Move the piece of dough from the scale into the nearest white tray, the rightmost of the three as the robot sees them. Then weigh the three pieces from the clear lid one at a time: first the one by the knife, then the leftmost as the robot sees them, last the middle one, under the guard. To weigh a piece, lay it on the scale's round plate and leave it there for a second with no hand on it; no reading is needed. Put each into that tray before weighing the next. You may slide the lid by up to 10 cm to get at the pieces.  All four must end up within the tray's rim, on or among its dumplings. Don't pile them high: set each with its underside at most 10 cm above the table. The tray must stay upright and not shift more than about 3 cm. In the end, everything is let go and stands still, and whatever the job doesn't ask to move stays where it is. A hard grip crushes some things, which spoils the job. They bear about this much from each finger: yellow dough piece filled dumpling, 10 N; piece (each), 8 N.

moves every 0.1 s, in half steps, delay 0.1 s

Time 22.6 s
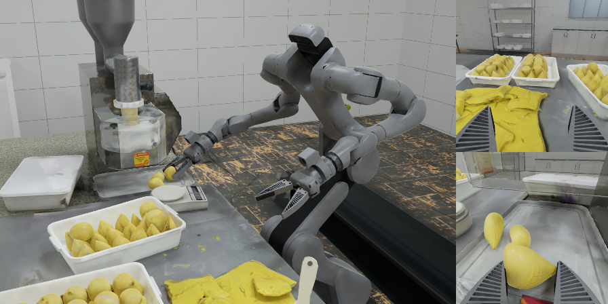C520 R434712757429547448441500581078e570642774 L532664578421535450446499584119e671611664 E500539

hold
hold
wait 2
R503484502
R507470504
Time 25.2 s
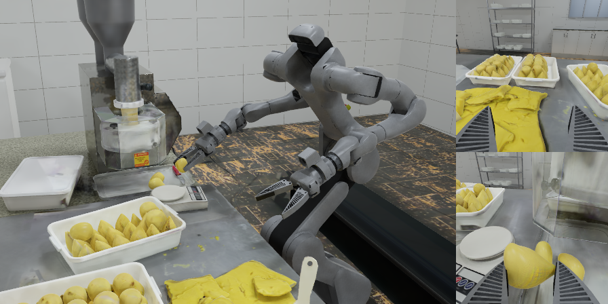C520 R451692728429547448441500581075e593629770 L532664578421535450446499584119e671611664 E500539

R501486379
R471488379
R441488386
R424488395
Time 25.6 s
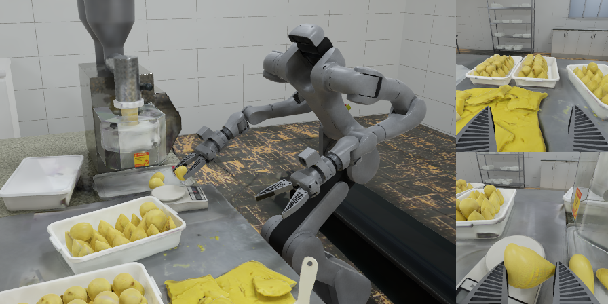C520 R451691705429549449442501582075e593633765 L532664578421535450446499584119e671611664 E500539

R436504421
R455520447
R477530472
R489526487
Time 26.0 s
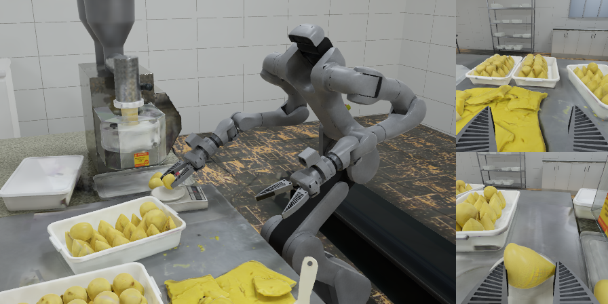C520 R441694691429548449442501581075e581644761 L532664578421535450446499584119e671611664 E500539

R495512492499498502528
R498500492499498502528
R501496491499498502516
R500498493
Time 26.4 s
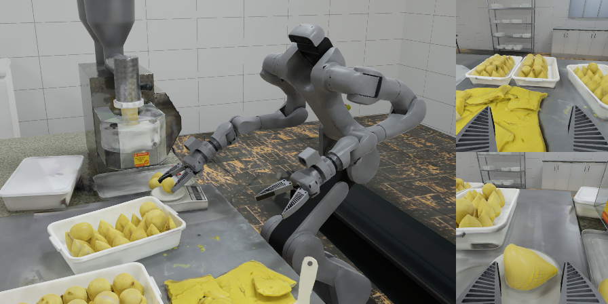C520 R440697691429548448442501581100e580645761 L532664578421535450446499584119e671611664 E500539

R501498494
R502498492
R501498494
R520480510
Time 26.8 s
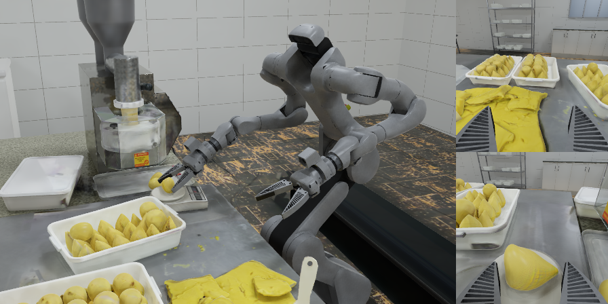C520 R440697691429548448441501581101e581644761 L532664578421535450446499584119e671611664 E500539

R538466526
R550462540
R555462541
R535480526
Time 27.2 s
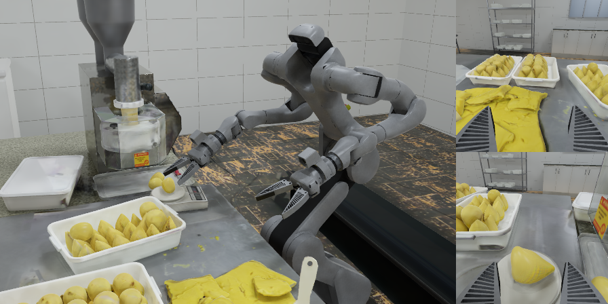C520 R447689695429547447441500581101e587639763 L532664578421535450446499584119e671611664 E500539

R516500512
R503502507
R501500505
R501500505
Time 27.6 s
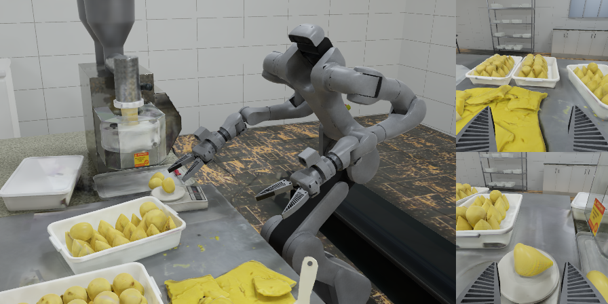C520 R450688697429547448441501581101e591636765 L532664578421535450446499584119e671611664 E500539

R501500505
R501500503
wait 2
R486514492
R471526482499502502500
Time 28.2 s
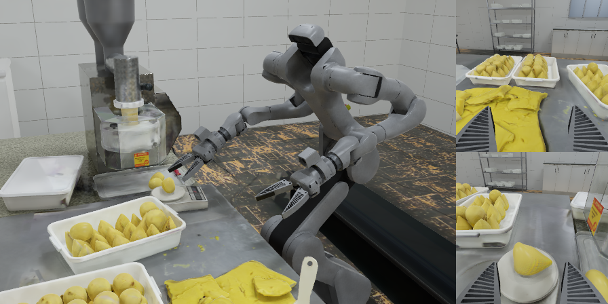C520 R449688697429547448441501581101e590636764 L532664578421535450446499584119e671611664 E500539

R461534476499504502500
R456532476
R461526476
R469522478
